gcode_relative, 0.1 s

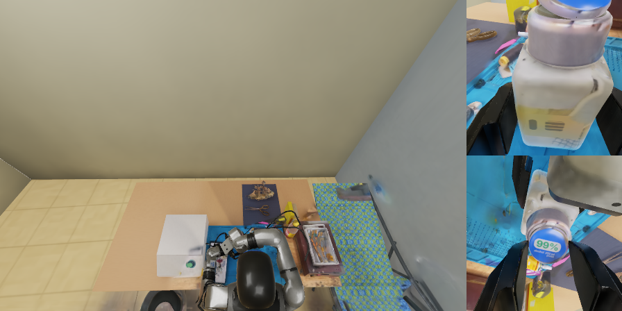R 239 36 123, 12 -19 -97, 84 54 0, 32. L 244 33 49, 31 -94 -17, -95 -31 0, 53. Camera -54 64 1114, 66 2 -75, 1 -100 -1

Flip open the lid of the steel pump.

T1 G91 G1 X-0.1 Y1.2 Z0.4 A-3.1 B-1.9 C0.1 S25.6
T2 G91 G1 X0.0 Y0.0 Z-1.6 A0.1 B0.3 C0.2 S13.7
